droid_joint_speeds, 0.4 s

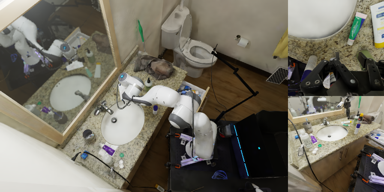R joints -18 24 -18 -100 -9 114 135, 384 479 129, 12 -26 -96, 97 24 6, 51. Camera -328 379 1484, 46 3 -89, 6 -100 -1

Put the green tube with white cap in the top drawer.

[-0.11, 0.07, 0.00, 0.13, 0.20, -0.01, -0.02, 0.41]
